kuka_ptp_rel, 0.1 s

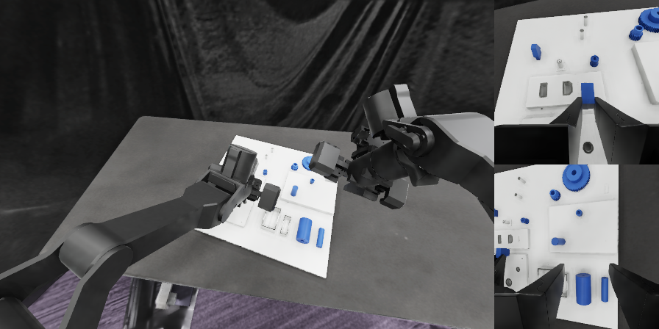R joints 12 105 96 -58 -6 30, 420 -142 163, 36 18 -91, -25 -93 -28, 42. L joints -24 109 67 -2 -6 -2, 466 65 71, 70 -19 -69, -30 -95 -5, 9. Camera 131 31 555, 63 7 -77, 10 -99 -1

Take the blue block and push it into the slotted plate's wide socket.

R: PTP_REL {A1 -2.47, A2 -3.53, A3 -5.65, A4 6.27, A5 1.02, A6 -4.95}
R: GRIP(42.7)
L: PTP_REL {A1 1.10, A2 2.46, A3 3.15, A4 -1.98, A5 0.87, A6 -0.26}
L: GRIP(0.0)
